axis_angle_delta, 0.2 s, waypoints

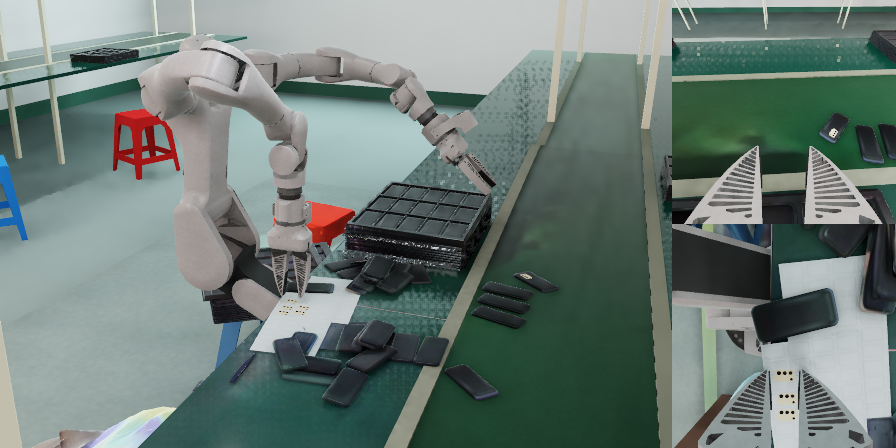R 300 -166 32, 0 0 -100, 100 3 0, 37. L 680 331 190, 71 -4 -70, -6 -100 0, 60. Camera 953 -1671 799, -32 88 -34, 94 34 0

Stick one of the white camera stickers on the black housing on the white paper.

right position: 0.0 0.0 0.0; rotation: 0.60 0.58 0.55 0.1; gripper: 3.7
left position: -0.6 0.5 0.3; rotation: -0.95 -0.20 0.24 0.2; gripper: 6.0
